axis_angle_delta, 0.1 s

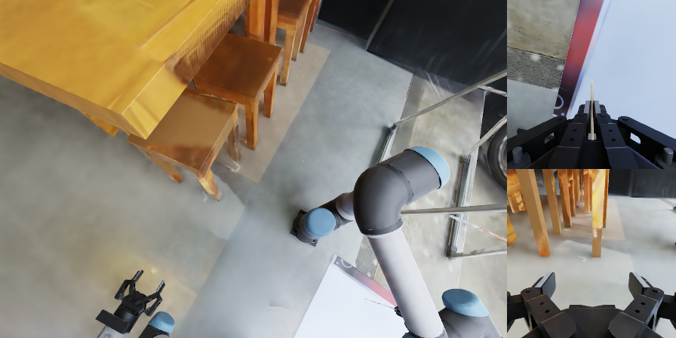R -472 -170 245, -10 93 -35, 99 10 0, 85. L 381 155 194, -27 3 -96, 21 -97 -9, 3. Camera -187 79 1071, -18 34 -92, 88 47 0

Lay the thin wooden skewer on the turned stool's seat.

right position: 0.0 0.0 0.0; rotation: -0.88 -0.16 -0.44 0.1; gripper: 8.5
left position: -2.6 -6.3 3.5; rotation: 0.19 -0.95 -0.27 3.9; gripper: 0.0
